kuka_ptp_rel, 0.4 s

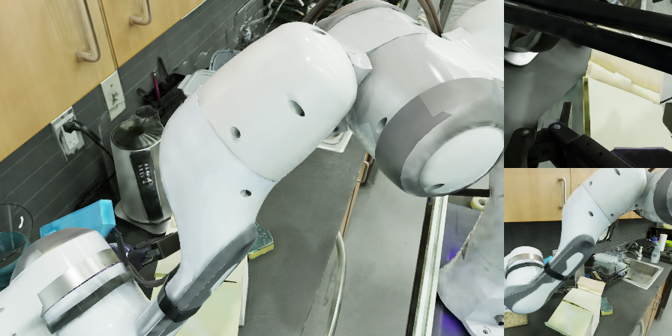R joints 38 49 -4 -84 -40 86 -73, 546 164 194, -8 -86 -50, -81 -24 53, 89. Camera 241 528 801, 26 -67 -69, -93 -36 0

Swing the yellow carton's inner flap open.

PTP_REL {A1 -0.06, A2 0.34, A3 0.08, A4 0.45, A5 0.08, A6 -0.32, A7 0.11}
GRIP(89.4)
